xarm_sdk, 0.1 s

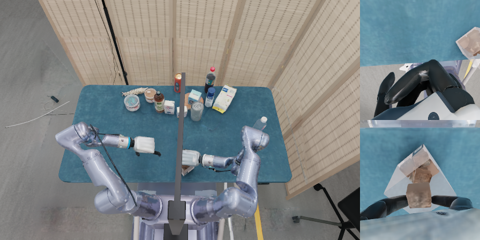R 279 -40 119, 17 5 -98, -5 100 5, 31, tips -10 97 112, -24 125 139, -27 79 86, -39 82 70, -56 79 65. L 272 163 187, -24 -4 -97, -1 -100 5, 97, tips 14 75 134, 26 160 137, 30 80 88, 41 82 68, 57 79 64. Camera -136 0 1289, 50 0 -87, 4 -100 2
right.set_servo_cartesian([279.0, -40.5, 119.4, 177.3, 9.7, -177.7])
right.set_gripper_position(259)
right.move_thumb(-10.4, 97.1, 112.5)
right.move_index(-24.4, 124.6, 138.5)
right.move_middle(-26.9, 78.9, 86.5)
right.move_ring(-39.3, 82.3, 70.4)
right.move_little(-55.9, 78.6, 64.6)
left.set_servo_cartesian([271.8, 163.1, 187.1, 177.2, 14.1, -1.0])
left.set_gripper_position(818)
left.move_thumb(13.7, 74.6, 133.6)
left.move_index(26.0, 159.8, 137.4)
left.move_middle(30.3, 79.8, 87.8)
left.move_ring(40.7, 82.4, 68.2)
left.move_little(57.5, 78.8, 64.2)

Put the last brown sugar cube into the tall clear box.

right.set_servo_cartesian([279.1, -40.6, 107.1, 177.1, 9.8, -177.7])
right.set_gripper_position(0)
right.move_thumb(-10.4, 97.0, 112.6)
right.move_index(-24.4, 124.4, 138.5)
left.set_servo_cartesian([271.9, 163.1, 187.2, 177.2, 14.1, -1.0])
left.set_gripper_position(850)
left.move_thumb(13.6, 75.4, 133.2)
left.move_index(26.0, 159.7, 137.4)
left.move_ring(40.7, 82.4, 68.1)
